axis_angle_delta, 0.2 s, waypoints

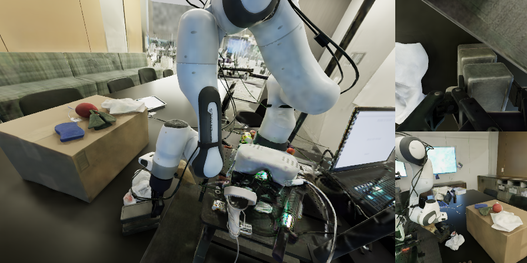R 363 307 90, 9 25 -96, -57 81 16, 54. Camera 195 564 627, 17 -84 -52, -95 -29 15

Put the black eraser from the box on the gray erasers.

position: 0.1 0.1 -1.2; rotation: -0.63 0.77 0.11 0.1; gripper: 1.4
